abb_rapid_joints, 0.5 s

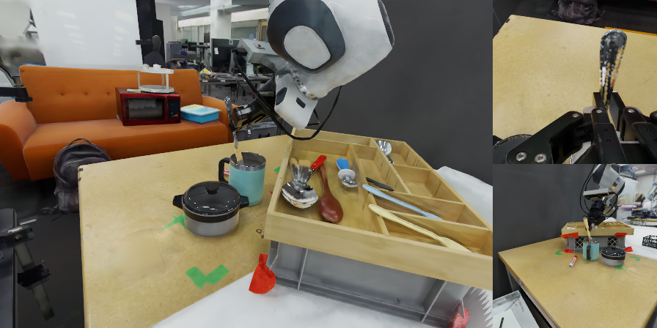R joints -21 40 14 -95 43 110 50, 627 82 187, -11 78 -61, 99 11 -4, 13. Camera 273 -358 354, 61 67 -43, 76 -64 7
MoveAbsJ [-20.7,39.6,13.7,-95.4,42.5,109.5,50.0], vmax, fine, tool0;
g_MoveTo 12.8;

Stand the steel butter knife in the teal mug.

MoveAbsJ [-21.0,41.9,13.7,-94.6,42.3,111.4,47.2], vmax, fine, tool0;
g_MoveTo 0.1;
